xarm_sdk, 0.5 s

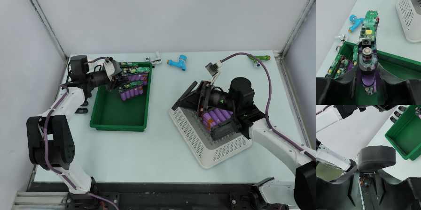R 266 -28 287, 32 95 -4, 60 -24 -76, 26. L 444 189 211, 46 -85 -26, -87 -37 -32, 22. Camera -177 4 963, 54 6 -84, 2 -100 -6
right.set_servo_cartesian([266.3, -28.0, 287.1, -93.4, -40.5, -16.6])
right.set_gripper_position(254)
left.set_servo_cartesian([444.0, 189.2, 210.7, -128.7, -65.6, -115.6])
left.set_gripper_position(210)

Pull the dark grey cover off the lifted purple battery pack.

right.set_servo_cartesian([296.3, 11.7, 245.9, -82.3, -80.5, -6.8])
right.set_gripper_position(0)
left.set_servo_cartesian([435.2, 223.9, 198.3, -184.3, -74.9, -65.6])
left.set_gripper_position(0)
